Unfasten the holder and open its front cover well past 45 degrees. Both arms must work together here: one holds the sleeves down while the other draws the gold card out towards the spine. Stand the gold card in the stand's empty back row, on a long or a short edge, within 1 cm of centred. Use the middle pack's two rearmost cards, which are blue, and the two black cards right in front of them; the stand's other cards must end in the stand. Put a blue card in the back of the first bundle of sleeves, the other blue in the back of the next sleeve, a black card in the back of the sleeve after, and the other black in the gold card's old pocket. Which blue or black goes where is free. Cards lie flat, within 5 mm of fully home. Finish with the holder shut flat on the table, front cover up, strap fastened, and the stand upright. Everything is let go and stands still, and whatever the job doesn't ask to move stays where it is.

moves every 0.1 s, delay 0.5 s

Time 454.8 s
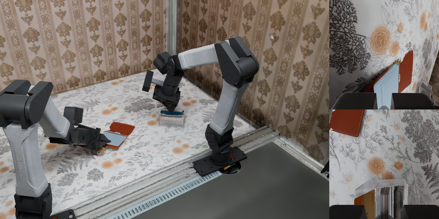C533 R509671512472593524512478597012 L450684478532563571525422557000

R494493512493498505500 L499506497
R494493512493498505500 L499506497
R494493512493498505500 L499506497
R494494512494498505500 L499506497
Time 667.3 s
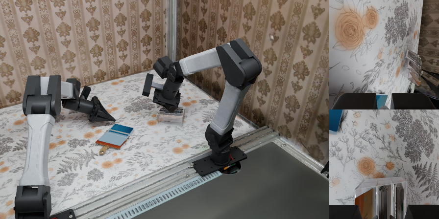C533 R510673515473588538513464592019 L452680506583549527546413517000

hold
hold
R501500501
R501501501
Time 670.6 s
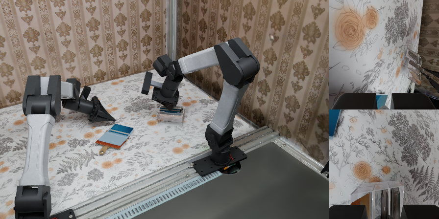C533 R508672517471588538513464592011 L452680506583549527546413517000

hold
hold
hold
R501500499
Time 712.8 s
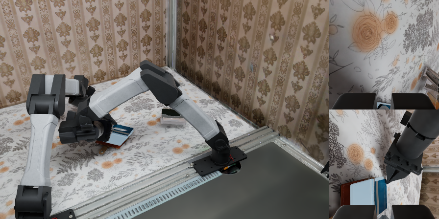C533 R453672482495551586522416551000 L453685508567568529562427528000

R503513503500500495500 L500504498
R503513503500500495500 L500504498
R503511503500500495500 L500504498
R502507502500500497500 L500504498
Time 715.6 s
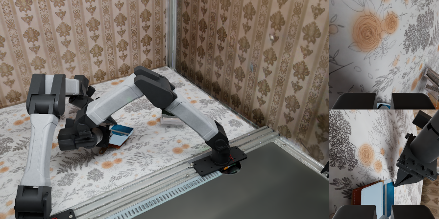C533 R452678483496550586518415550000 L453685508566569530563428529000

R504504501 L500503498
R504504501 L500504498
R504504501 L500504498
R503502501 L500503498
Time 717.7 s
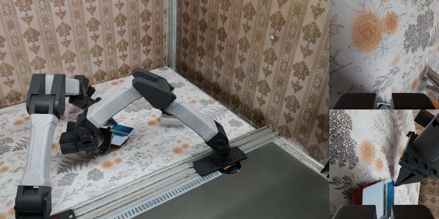C533 R453680484497547588516413547000 L453685508566569530563428529000

R498502497 L500503498
R498501497 L500503498
R498501497 L500503498
R498501498 L500504498
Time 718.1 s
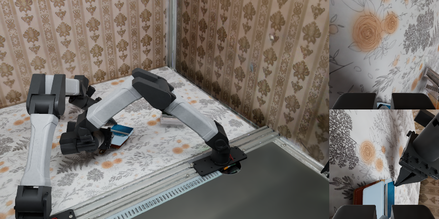C533 R453681484497547588517413547000 L453685508566569530563428529000

R498501498 L500503498
R498501498 L500504498
R498501498 L500504498
R498501498 L500503498
R498500499 L500503498
L500503498
L500503498
L500504498
L500503498
L500503498
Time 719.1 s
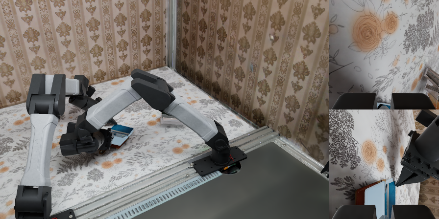C533 R453681484497547588516413547000 L453685508566569530563428529000

L500503498
L500504498
L500503498
R500500500 L500503498
R501501501 L500504498
L500504498
R502501501501500499500 L500503498
R502501502 L500503498
R502502502 L500504498
R502502503502500498500 L500504498
R503502503 L500503498
R503503504 L500503498
R503503505503500498500 L500503498
R503504505503500498500 L500503498
R504504506503500498500 L500503498
R504504507504500498500 L500503498
R505504508504500498500 L500503498
R506504509504500497500 L500503498
R508503510504500496500 L500504498
R509503511504500496500 L500503498
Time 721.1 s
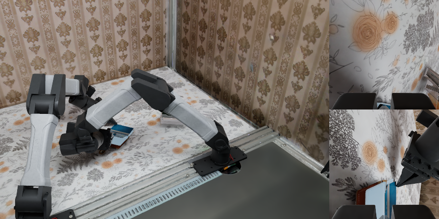C533 R453682484497547588517413547000 L453685508566569530563428529000

R510503512504500495500 L500503498
R510502513504500495500 L500504498
R510502513504501495500 L500504498
R510501512504501496500 L500504498
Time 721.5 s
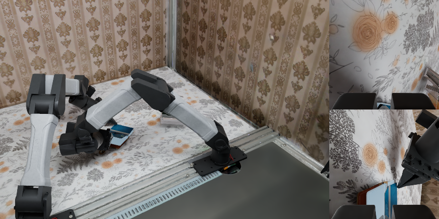C533 R452682484496547588518414547000 L453685508566569530563428529000

R510501512504501496500 L500503498
R510501512504501496500 L500503498
R510500512504501496500 L500503498
R510500511504501496500 L500503498
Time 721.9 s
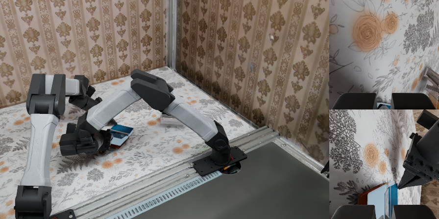C533 R452683484495546588518413547001 L453685508566569530563428529000

R510500511504501496500 L500503498
R509499510503502497500 L500503498
R506499508502501498500 L500504498
R503498504 L500504499
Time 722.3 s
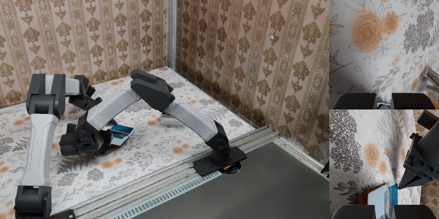C533 R452683484495546589517413546001 L453685508566569530563428529000

R502498501 L500504499
R500498500 L500504499
R500498500 L500504499
R500497500 L500504499
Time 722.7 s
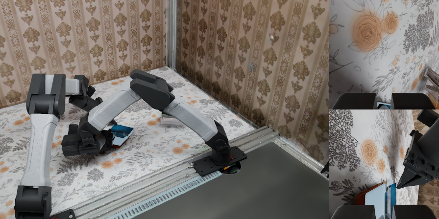C533 R454683486497544590516412544001 L453685508566569530563428529000

R500498500 L500504499
R500498500 L500504499
R500498500 L500504499
R500497500 L500504499
R500497499 L500504499
R499497499 L500504499
R499498499 L499504499
R498498499500500501514 L500504499
R499498499500500501508 L500504499
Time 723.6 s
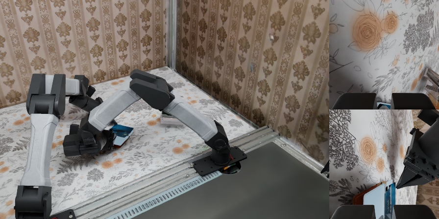C533 R455684487498543590515411543001 L453685508566569530563428529000

R498498499500500501505 L500504499
R498498498 L500503499
R498498499500500501505 L500504499
R497498499 L499504499
R497498499 L499503499
R497498499 L500503499
R497498499 L500503499
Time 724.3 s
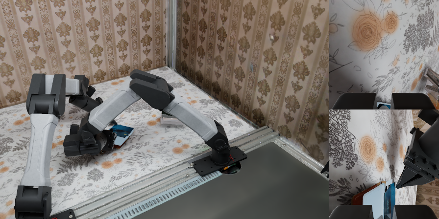C533 R455684488498543590514411543004 L453685508566569530563428529000

R497498499 L500503499
R497498499 L499503499
R497498499 L500504499
R497499499 L500503499
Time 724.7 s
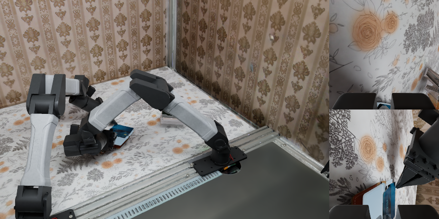C533 R455684488498543590514411543008 L453685508566569530563428529000

R498499499 L499504499
R498500498 L499504499
R498500497 L500503499
R498500496 L500503499
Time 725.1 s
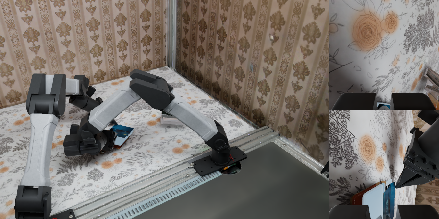C533 R455683488498543590514411543008 L453685508566569530563428529000

R498500496 L499504499
R499501496 L499504499
R499501496 L500504499
R498501496 L500504499
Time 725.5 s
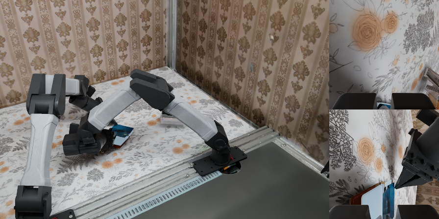C533 R454683487498543590515411543008 L453685508566569530563428529000

R498501496 L499504499
R497501494 L499504499
R497500493503498498500 L500504499
R496500493503498498500 L499504499
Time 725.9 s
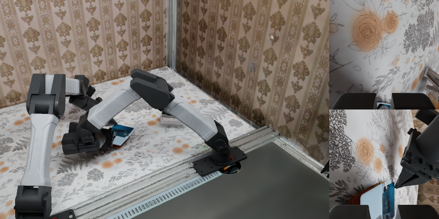C533 R454683487498545589517412544008 L453685508566569530563428529000

R497503493503498498500 L499503499
R499507492502499498500 L499503499
R500509492501499497500 L500503499
R500510492499495501495 L499503499
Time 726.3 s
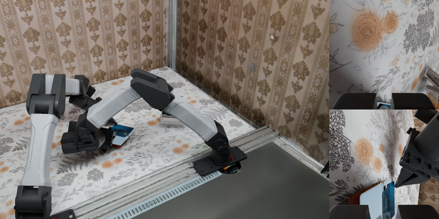C533 R454681486499546589518413545008 L453685508566569529563428529000

R501511493497491504495 L499503499
R508506494496487503500 L499503499
R510495494495485502500 L500503499
R509492494495483502500 L500503499
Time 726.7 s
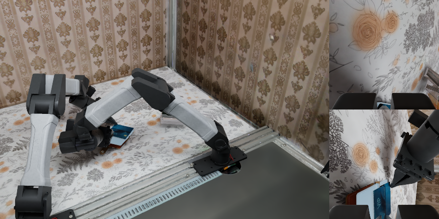C533 R453678485498544590518412544008 L453685508566569529563428529000

R510496493495483501500 L499503499
R513502493495482498500 L499503499
R513505492494482498500 L500503499
R511507494490484500500 L499503499
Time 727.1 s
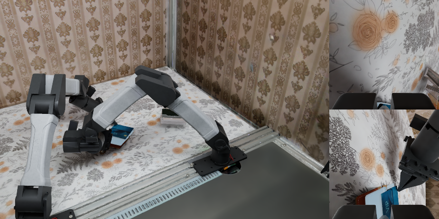C533 R451681484486546588527416548000 L453685508566569529563428529000

R509508495485487502500 L500503499
R507510496482489505500 L500503499
R506511499479492507500 L499503499
R507513500478492507500 L499503499
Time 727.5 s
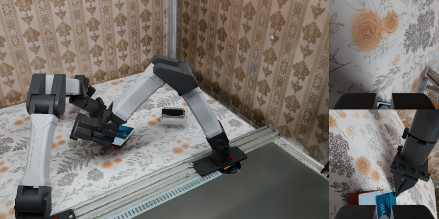C533 R451677483467546582532423556000 L453685508566569529563428529000

R506514497478492508500 L499503499
R506515495477492510500 L500503499
R506515494477492510500 L500503499
R505516493475493509500 L500503499
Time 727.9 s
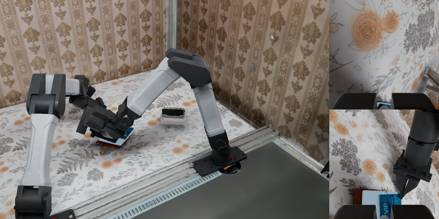C533 R452676482454553571531434569000 L453685508566569529563428529000

R503516492475495507500 L499503499
R501516491474495507500 L499503499
R501515490473496507500 L500503499
R502515490473496508500 L500503499
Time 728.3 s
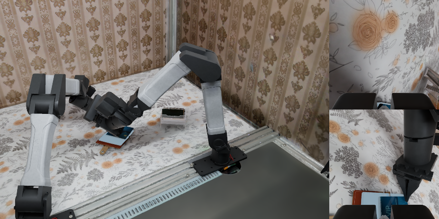C533 R452675484443559558535454582000 L453685508566569529563428529000

R502514489473496508500 L500503499
R502514489473496508500 L500503499
R502513488473496508500 L499503499
R504512487480496505500 L499503499
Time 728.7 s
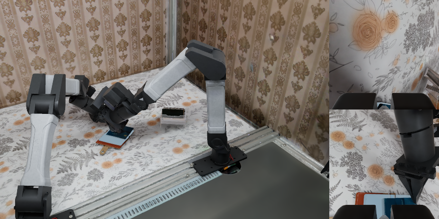C533 R452676485436564542537477590000 L453685508566569529563428529000

R506514486486496501500 L500503499
R507515486492496499500 L499503499
R508514490494497498500 L499503499
R509515493496498497500 L500503499
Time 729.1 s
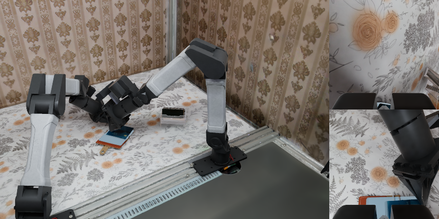C533 R450677486430566527538503592000 L453685508566569529563428529000

R509515494497499497500 L500503499
R508513496498500497500 L499503499
R505509498 L500503499
R502505500 L499503499
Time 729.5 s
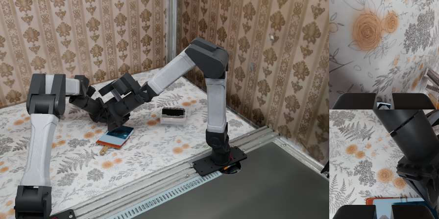C533 R449677485426565518536515592000 L453685508566569529563428529000

R501503500 L499503499
R501503500 L500503499
R501503500 L499503499
R500503500 L499503499
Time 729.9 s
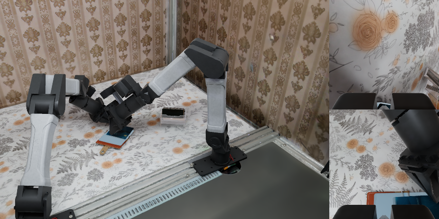C533 R451679483427566515535517592000 L453685508566569529563428529000

R500503500 L499503499
R500503500 L500503499
L500503499
L499503499
L499503499
L499503499
R500502501 L500503499
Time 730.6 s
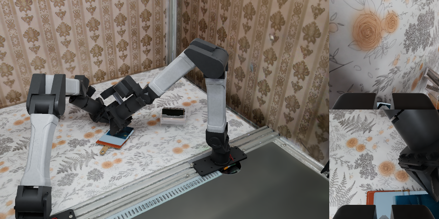C533 R452680483427567515535517592000 L453685508566569529563428529000

R501504501 L499503499
R502506500 L499503499
R503508500 L500503499
R504508501 L499503499
R503508501 L499503499
R503507501 L499503499
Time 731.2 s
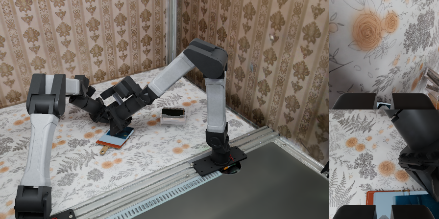C533 R451680483427567515535517592000 L453685508566569529563428529000

R502506502 L499503499
R502505501 L500503499
R502504502 L500503499
R502504502 L499503499
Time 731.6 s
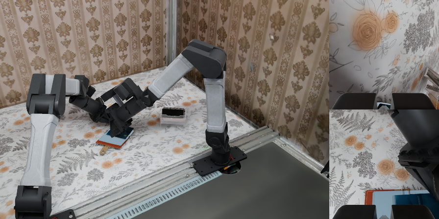C533 R452682483427567515535517592000 L453685508566569529563428529000

R502504502 L500503499
R502505502 L500503499
R502505502 L499503499
R502504501 L499503499
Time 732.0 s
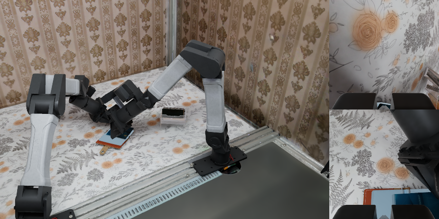C533 R452684483427567515535517592000 L453685508566569529563428529000

R502502501 L499503499
R502501503 L500503499
R503501504 L499503499
R503501506 L500503499
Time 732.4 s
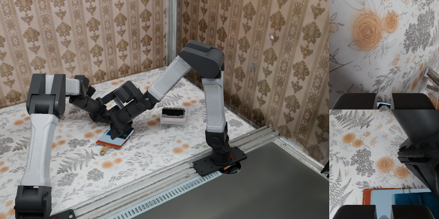C533 R452685483427567515535517592000 L453685508566569529563428529000

R503501506 L499503499
R503500505 L499503499
R503500504 L499503500
R503500504 L500503499
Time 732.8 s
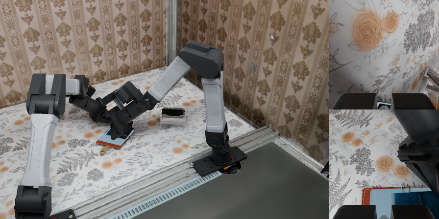C533 R452685483427567515535517592000 L453685508566569529563428529000

R503500505 L500503500
R504500506 L500503499
R504501507 L500503500
R504501508 L499503500
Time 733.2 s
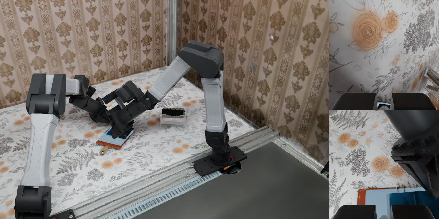C533 R453685485428567516537518591000 L453685508566569529563428529000

R504501508 L499503500
R505501509 L500503500
R505501509 L500503500
R505501510 L499503500
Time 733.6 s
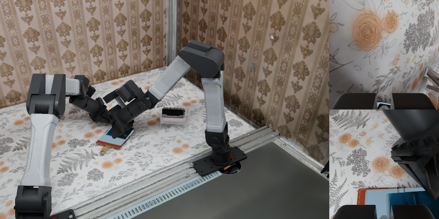C533 R453685485427567514536519591000 L453685508566569529563428529000

R505501510 L500503500
R505501509 L499503500
R504501508 L499503500
R504501507 L500503500
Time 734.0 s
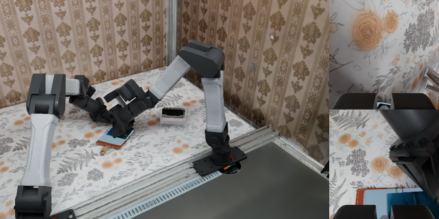C533 R453685486427567514535520592000 L453685508566569529563428529000

R504501507 L499503500
R504501507 L499503500
R504501507 L500503500
R503501506 L500503500
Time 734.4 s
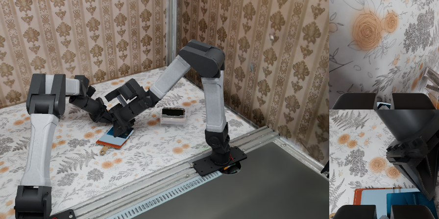C533 R454685487426566513535520592000 L453685508566569529563428529000

R503501505 L500502500
R502501502 L499503500
R501501502 L500503500
R501501502 L500502500
R501501502 L499503500
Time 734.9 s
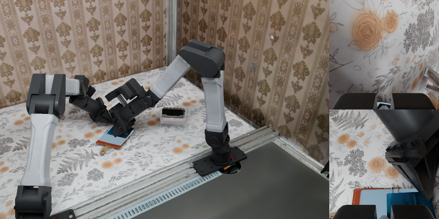C533 R454685488426566513534519592000 L453685507566569529563428529000

L499503500
L500503500
L500502500
R501500502 L500503500
R501500504 L500503500
R501499504 L499503500
R501499505 L499503500
R502499506 L499503500
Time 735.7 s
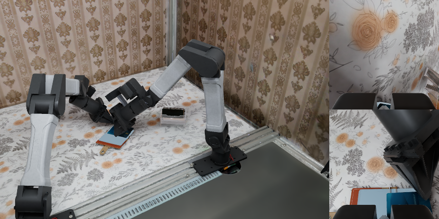C533 R454685488427567514534518592000 L453685507566569529563428529000

R502499507 L500503500
R502499507 L499502500
R502499507 L499503500
R502499507 L499503500
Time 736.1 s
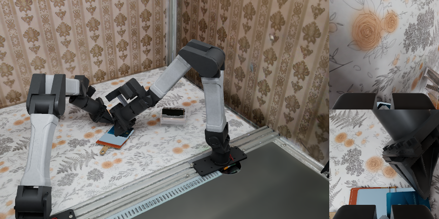C533 R455686489427567514534518592000 L453685507566569529563428529000

R502499507 L499503500
R502499508 L500503500
R502499508 L500503500
R500499506 L499503500
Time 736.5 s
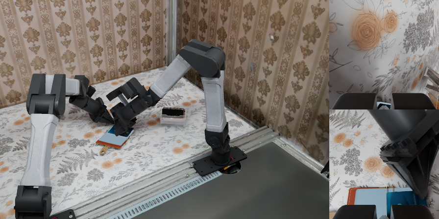C533 R455686490427567514534519592000 L453685507566569529563428528000

R500499505 L499503500
R499499504 L500503500
R499499503 L499503500
R499499503 L499503500
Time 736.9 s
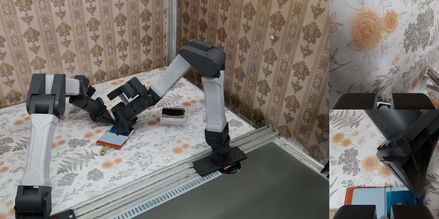C533 R456686491427567514535518592000 L453685507566569529563428528000

R499499503 L499503500
R499499503 L499502500
R499499502 L500503500
R498499502 L499502500
R498499502 L499502500
R499499501 L499503500
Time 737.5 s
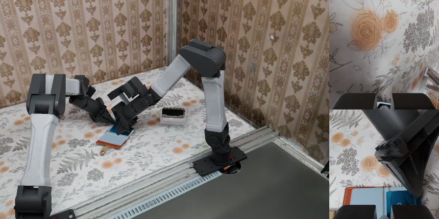C533 R456686491427567514534518592000 L453685507566569529563428528000

R499499501 L499502500
R499499501 L499502500
R499499501 L499502500
R499499501 L500503500
R499499501 L499503500
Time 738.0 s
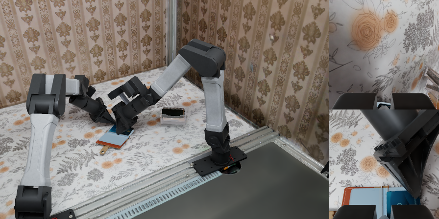C533 R456686492427567514534518592000 L453685507566569529563428528000

R499499501 L499503500
L499503500
R499499502 L499503500
R499499503 L499502500
R500499503 L499502500
R500499503 L499503500
R500499503 L500502500
R500499503 L499503500
R500500503 L499503500
R500501503 L499503500
R500502503 L500502500
R500503503 L499502500
R500503503 L499503500
R501504503 L499502500
